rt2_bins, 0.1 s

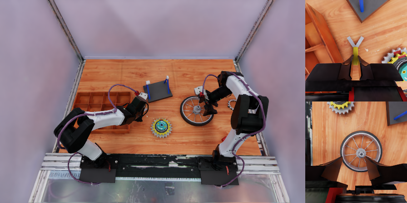R 282 -245 94, -12 65 -75, 99 15 -3, 80. L 265 112 27, 60 -17 -78, -31 -95 -3, 15. Camera -181 8 936, 51 3 -86, 2 -100 -2

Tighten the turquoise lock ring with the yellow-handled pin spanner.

0 132 118 128 119 127 127 20 128 128 128 128 128 128 255
